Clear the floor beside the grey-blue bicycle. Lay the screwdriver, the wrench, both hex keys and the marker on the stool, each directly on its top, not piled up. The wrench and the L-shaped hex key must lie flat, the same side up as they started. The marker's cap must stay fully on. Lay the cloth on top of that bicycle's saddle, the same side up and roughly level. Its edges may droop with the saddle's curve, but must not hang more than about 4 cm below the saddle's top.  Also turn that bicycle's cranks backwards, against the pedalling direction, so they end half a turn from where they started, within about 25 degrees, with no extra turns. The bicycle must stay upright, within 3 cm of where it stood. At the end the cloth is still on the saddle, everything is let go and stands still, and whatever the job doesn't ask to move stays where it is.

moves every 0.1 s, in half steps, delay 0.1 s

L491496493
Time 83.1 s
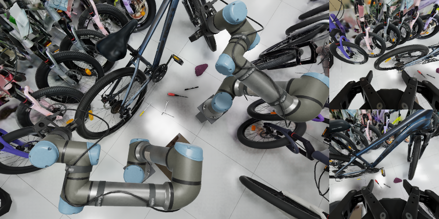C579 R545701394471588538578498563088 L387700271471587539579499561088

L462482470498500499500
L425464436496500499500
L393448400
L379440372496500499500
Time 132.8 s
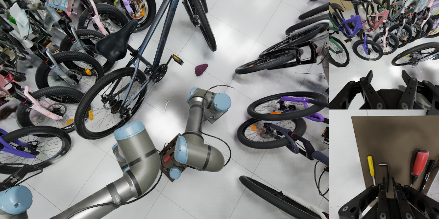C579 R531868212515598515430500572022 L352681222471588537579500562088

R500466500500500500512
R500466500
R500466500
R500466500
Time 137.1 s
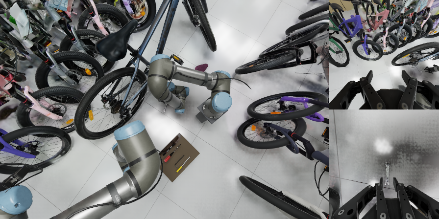C579 R506884340493598481595500468035 L352681222471588537579500562088

R497528490
R498518493
R499518494
R498518496
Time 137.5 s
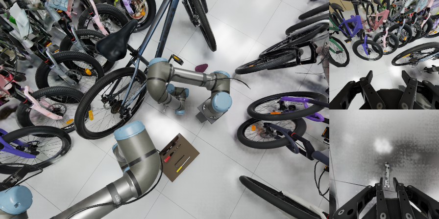C579 R506888338493598481595500468035 L352681222471588537579500562088

R497520495
R497518495
R498516496
R498516496
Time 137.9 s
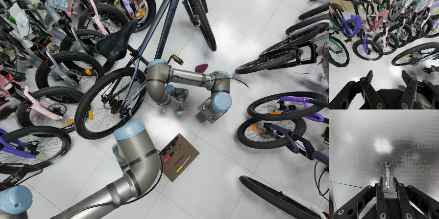C579 R506891338493598481595500468035 L352681222471588537579500562088

R498514496
R498512496
R500510497
R498506499
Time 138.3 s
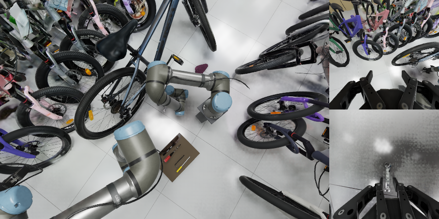C579 R505894337493598481595500468035 L352681222471588537579500562088

R498504499
hold
hold
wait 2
R500500500500500500466
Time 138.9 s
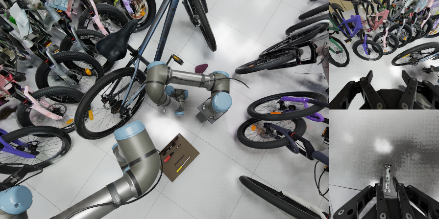C579 R505894337493598481595500468035 L352681222471588537579500562088

R500500500500500500466
R500500500500500500468
R500500500500500500485
R500492503500500500488
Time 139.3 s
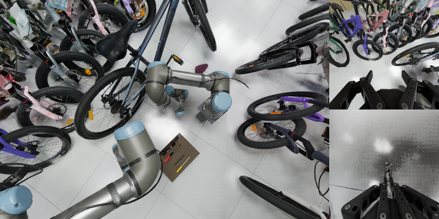C579 R505894337493598481595500468012 L352681222471588537579500562088

R500482503500500500488
R501474506500500500488
R501474506
R502484504
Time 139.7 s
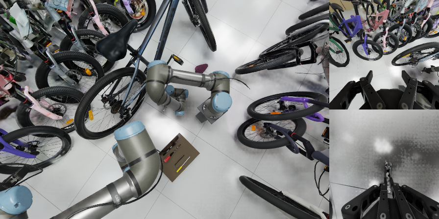C579 R505892337493598481595500468012 L352681222471588537579500562088

R502492501
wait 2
R497498495500496500490
R486494479500484500490
R470486454503466500490
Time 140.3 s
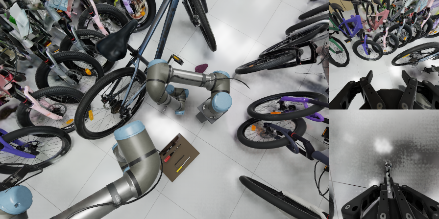C579 R505890337494598481595500469012 L352681222471588537579500562088

R453478424504446501490
R445470398504430501490
R442464373504416501490
R448456350504404501490
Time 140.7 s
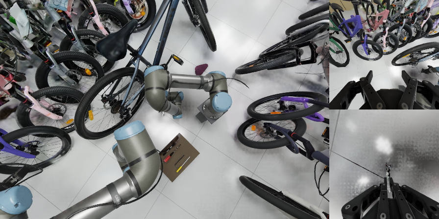C579 R498886323501598482600500504012 L352681222471588537579500562088

R458448330503396502490
R475440312503388502490
R494434304502386501490
R515428300503384500490
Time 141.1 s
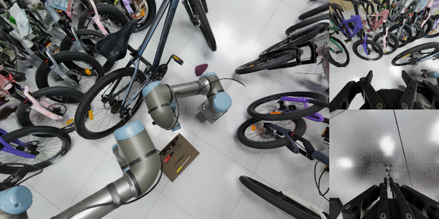C579 R491877292510599488576500565012 L352681222471588537579500562088

R535426306501386498490
R554424316501390498490
R567426334500398497490
R575428353500406497490
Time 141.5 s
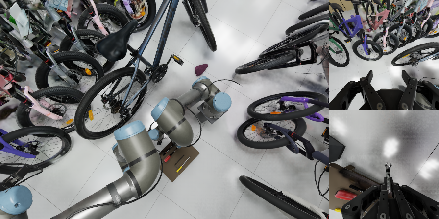C579 R498863257517599499515499599012 L352681222471588537579500562088

R575436379500418497490
R568446401500432497490
R554460428500450497490
R535474456500468497490
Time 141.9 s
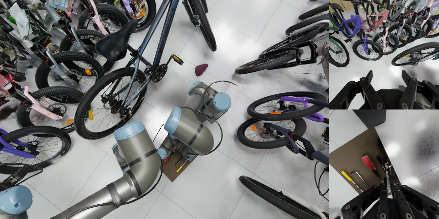C579 R512852236517598507466499594012 L352681222471588537579500562088

R515488481500486500490
R504496495
hold
hold
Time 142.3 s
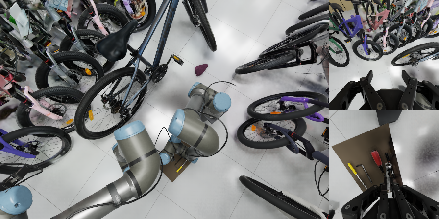C579 R515850232517598509456499590012 L352681222471588537579500562088

hold
R521530470500482500490
R567590425501446496490
R587616408501430496490
R560580446501454496490
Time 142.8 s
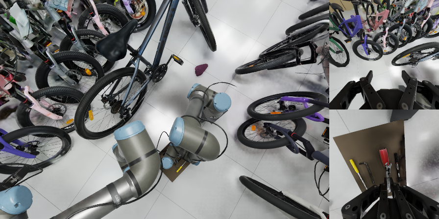C579 R521859224516598512440500580012 L352681222471588537579500562088

R518524486500486500490
hold
hold
hold
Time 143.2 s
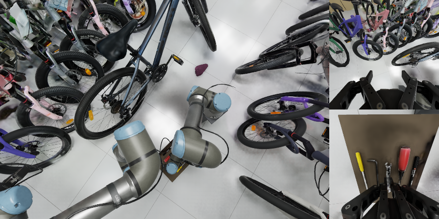C579 R526865220515598514430500572012 L352681222471588537579500562088

hold
R500508500
R500516500
R500522500
R500520500
R500514500
R500512500
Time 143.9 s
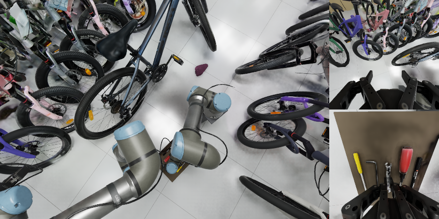C579 R526868220515598514430500572012 L352681222471588537579500562088

R500510500
R500508500
R500506500
R500504500500500500516
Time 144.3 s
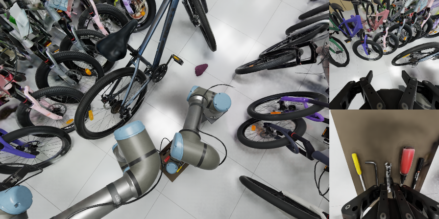C579 R526870220515598514430500572012 L352681222471588537579500562088

R500502500500500500516
R500490500500500500516
R502478501501500498505
R502468501500500500539
